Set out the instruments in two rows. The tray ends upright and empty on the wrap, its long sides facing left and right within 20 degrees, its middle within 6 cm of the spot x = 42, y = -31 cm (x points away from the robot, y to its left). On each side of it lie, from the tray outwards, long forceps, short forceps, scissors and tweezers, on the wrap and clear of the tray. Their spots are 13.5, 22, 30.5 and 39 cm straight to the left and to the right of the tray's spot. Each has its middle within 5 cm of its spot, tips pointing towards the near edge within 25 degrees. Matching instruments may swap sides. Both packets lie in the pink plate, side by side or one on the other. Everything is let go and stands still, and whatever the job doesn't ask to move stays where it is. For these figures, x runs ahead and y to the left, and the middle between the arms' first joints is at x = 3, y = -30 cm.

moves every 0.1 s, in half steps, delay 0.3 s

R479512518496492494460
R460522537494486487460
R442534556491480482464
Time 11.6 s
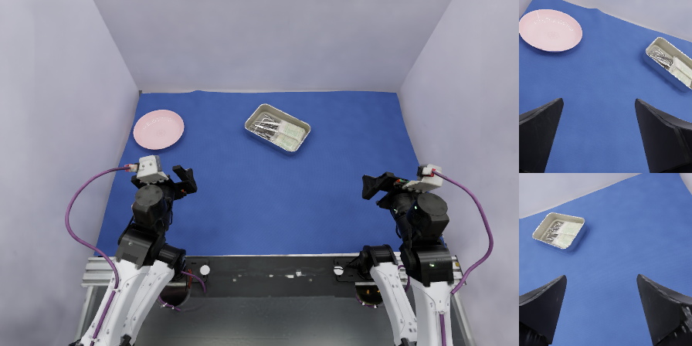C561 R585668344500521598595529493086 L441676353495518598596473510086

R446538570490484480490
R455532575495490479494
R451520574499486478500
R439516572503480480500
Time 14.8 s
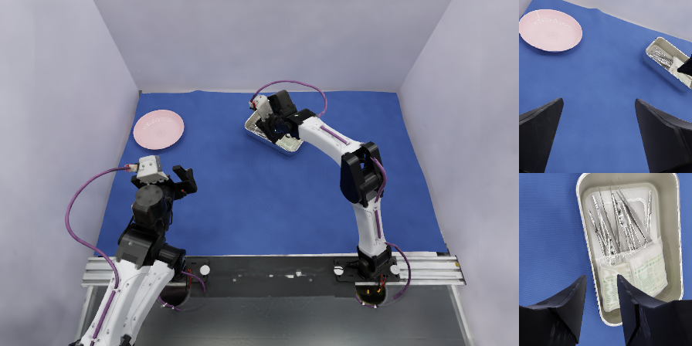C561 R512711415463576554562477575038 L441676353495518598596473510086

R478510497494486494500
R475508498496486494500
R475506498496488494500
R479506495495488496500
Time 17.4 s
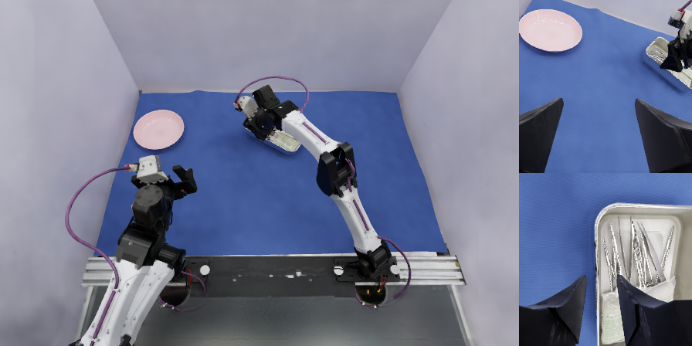C561 R501719420460581543551481584038 L441676353495519598596473510086

R504534506
R501528509
R501526509
R501518509
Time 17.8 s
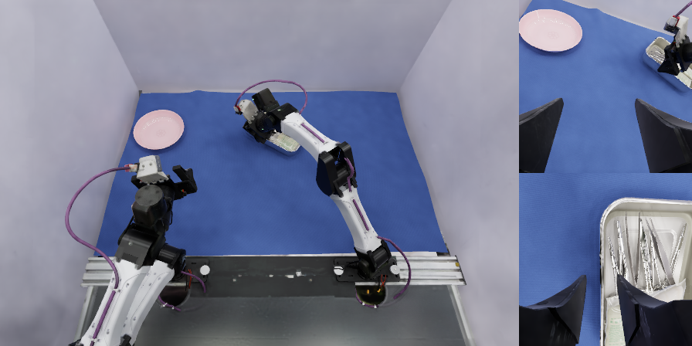C561 R502723419461582541551482584038 L441676353495519598596473510086

R504518508
R504510508
R504508508
R504508508
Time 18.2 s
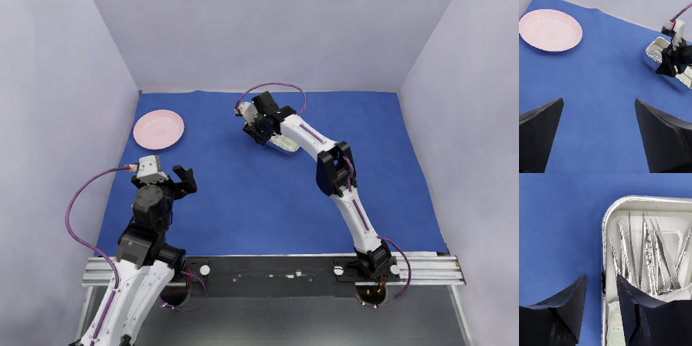C561 R501726419461582541551482584038 L441676353495519598596473510086

R504510506
R502506505
R501504503
hold
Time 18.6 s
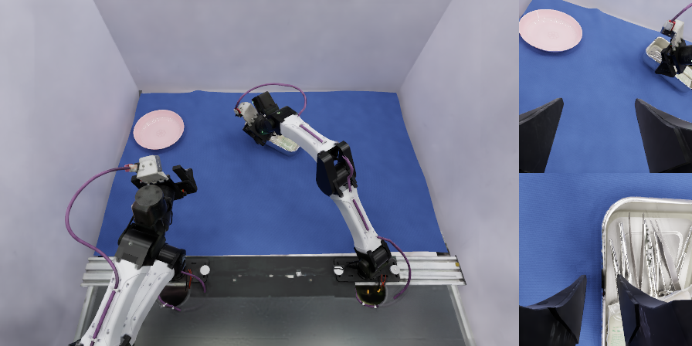C561 R501726419460582542551482584038 L441676353495519598596473510086

R501500503502502501462
R502500501500502500462
R502498501500502500477
R504496499
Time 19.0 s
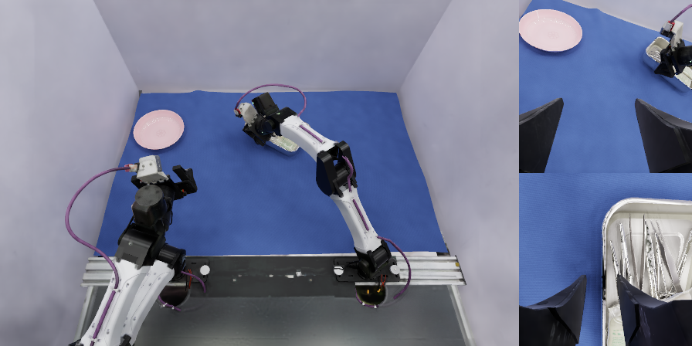C561 R501727420460581542551482584024 L441676353495519598596473510086

R504496501
R504496501
R504496501
R504496501
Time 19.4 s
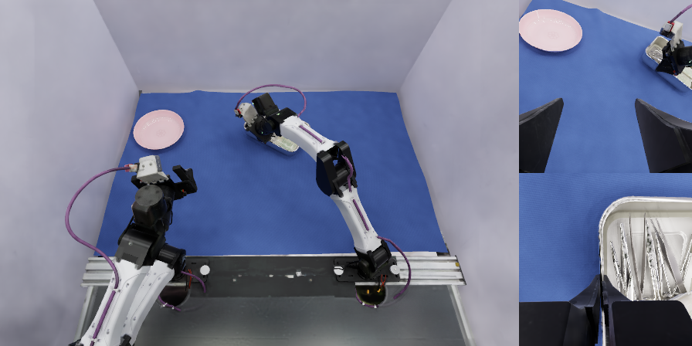C561 R501727420460581542552483584004 L441676353495519598596473510086

R504496501
R502496501
R504496501
R504496501
R502496501
hold
R502496501
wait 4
R503482486501492498497
R505468472501484498497
R508466446500468500497
R514464422502456501497
R513462413504448501497
R506460422508446507497
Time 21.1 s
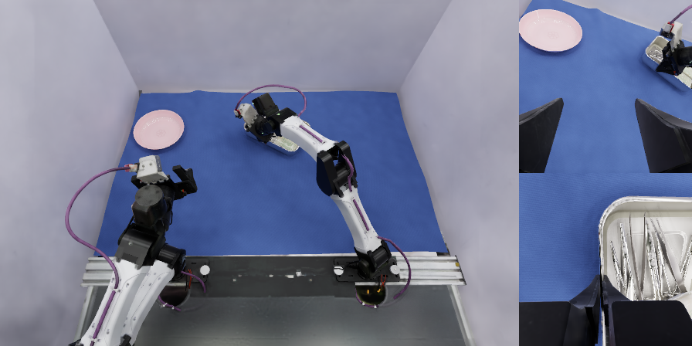C561 R502727417458582539547483587004 L441676353495519598596473510086

R496458431511444512497
R491458433512442515497
R491456435511440517497
R489456435511440518497
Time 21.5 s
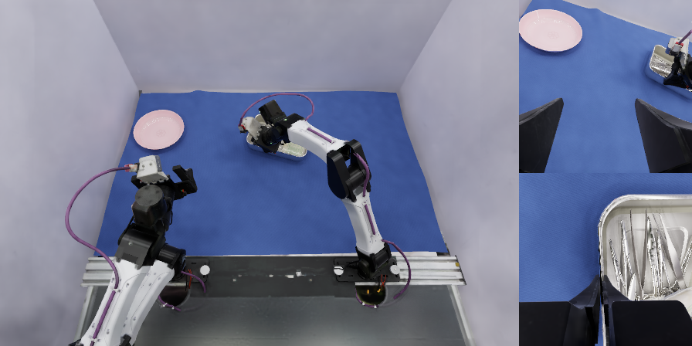C561 R508727402455586525524485596004 L441676353495519598596473510086

R491456435510438520497
R495456435508438520497
R497456435507438522497
R497456435505438521497
